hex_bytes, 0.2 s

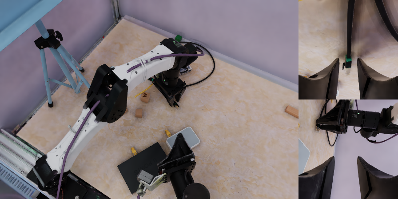R 86 627 199, -32 15 94, -5 -99 14, 39. L 93 744 402, -2 100 -2, 79 3 62, 30. Camera 762, 0 88 48, 100 0 0

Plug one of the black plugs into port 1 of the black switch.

8008008008008008008B18017FA8507EF8087F7A77
